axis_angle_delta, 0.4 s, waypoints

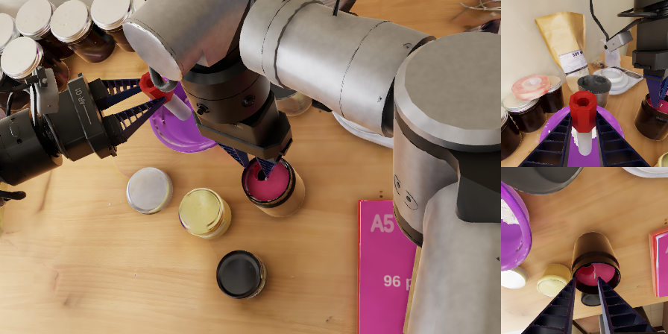R 344 -8 101, -17 6 -98, -34 -94 0, 31. L 437 135 146, 49 -85 -18, -87 -50 0, 30. Camera 163 -205 740, 26 30 -92, 9 -95 -28

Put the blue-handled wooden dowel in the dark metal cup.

right position: -0.2 -0.6 1.9; rotation: 0.56 0.32 0.76 0.6; gripper: 3.8
left position: 0.0 0.0 0.0; rotation: 0.44 0.51 0.74 0.1; gripper: 0.0
